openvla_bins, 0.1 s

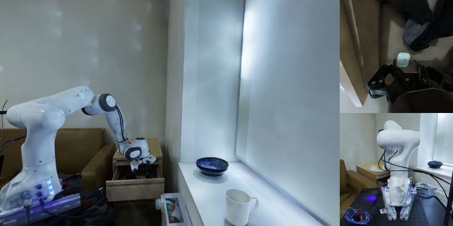R -158 513 1243, 15 97 18, -26 -13 96, 60. Camera 719, 0 -99 -13

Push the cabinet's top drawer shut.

128 112 126 127 121 129 181
